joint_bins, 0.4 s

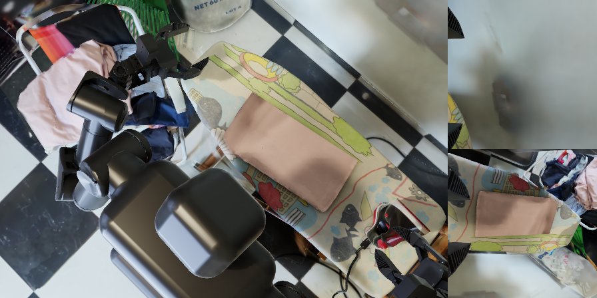R joints 39 -71 -85 -135 -40 24 94, 276 -296 341, 22 60 -77, 91 15 38, 52. L joints 24 11 49 -161 29 60 -36, 372 335 193, 93 -26 -24, -28 -96 -4, 94. Camera 77 -18 1221, 12 11 -99, 69 -73 0

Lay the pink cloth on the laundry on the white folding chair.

128 129 128 131 127 124 129 141 128 128 128 128 128 128 128 255
